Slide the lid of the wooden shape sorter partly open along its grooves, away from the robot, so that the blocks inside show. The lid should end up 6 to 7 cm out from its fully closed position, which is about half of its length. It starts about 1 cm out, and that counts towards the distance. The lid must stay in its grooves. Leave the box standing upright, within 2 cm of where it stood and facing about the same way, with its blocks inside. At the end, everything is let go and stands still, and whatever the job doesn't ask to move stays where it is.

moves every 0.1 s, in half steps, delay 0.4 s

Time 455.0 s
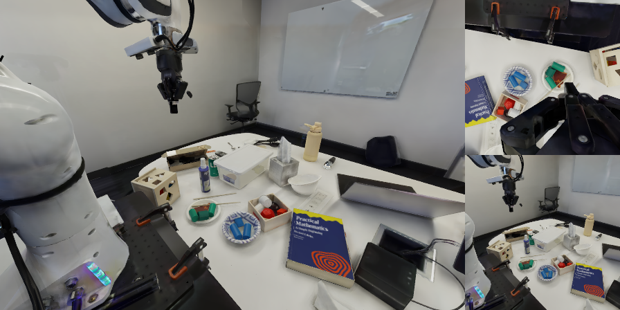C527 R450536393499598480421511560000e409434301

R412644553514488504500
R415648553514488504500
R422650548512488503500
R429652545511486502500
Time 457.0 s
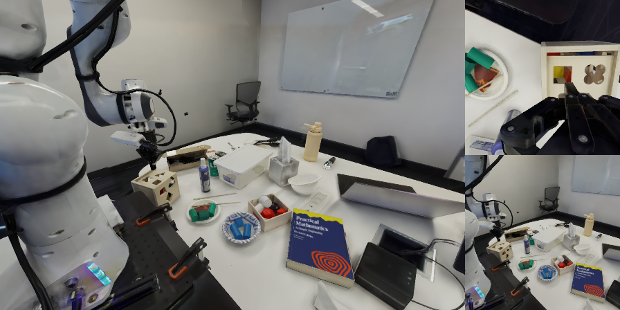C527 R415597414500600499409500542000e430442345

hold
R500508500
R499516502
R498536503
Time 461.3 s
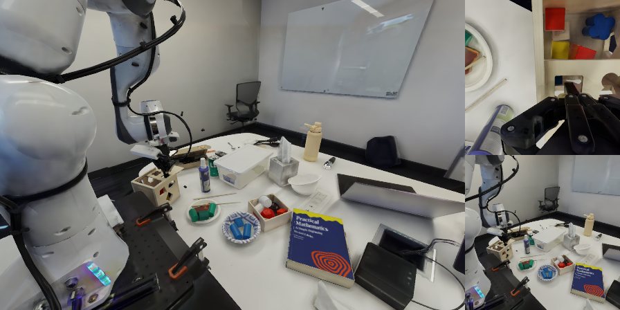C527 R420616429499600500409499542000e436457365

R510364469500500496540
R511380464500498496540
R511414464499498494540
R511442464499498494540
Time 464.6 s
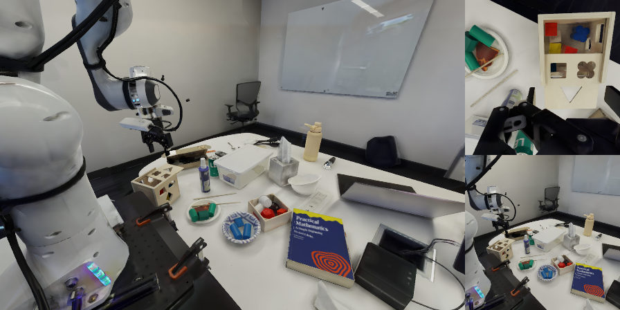C527 R420588426500600500409500543087e431441343

done
